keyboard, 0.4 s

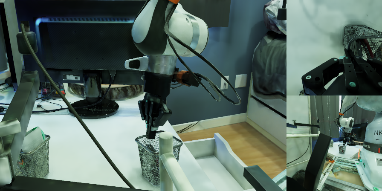R 20 405 756, -12 97 -20, 52 -11 -84, 4. Camera 514, 0 36 93, 100 0 0

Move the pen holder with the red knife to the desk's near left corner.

> x4
